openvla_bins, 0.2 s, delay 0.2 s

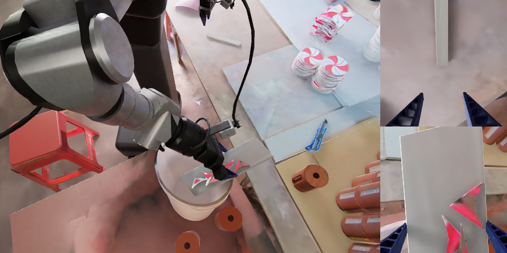R 123 110 665, 75 38 55, 18 68 -71, 92. L 82 -526 1076, 7 43 90, -41 83 -37, 49. Camera 850, -5 -42 -91

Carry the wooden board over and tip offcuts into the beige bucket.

123 122 120 119 145 120 125 128 128 128 128 128 128 124
